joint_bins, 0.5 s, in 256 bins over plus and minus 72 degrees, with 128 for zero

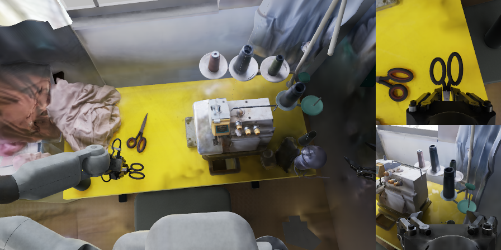R joints 55 -42 -65 94 37 -25 -80, 295 -578 365, 71 39 -59, 49 -87 1, 89. L joints 143 31 -70 -115 -24 27 29, 323 220 69, 5 -21 -98, -98 17 -9, 19. Camera 111 -22 1324, 30 -2 -95, -5 -100 0

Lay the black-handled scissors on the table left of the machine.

128 128 128 128 128 128 128 255 137 120 135 131 119 129 108 0
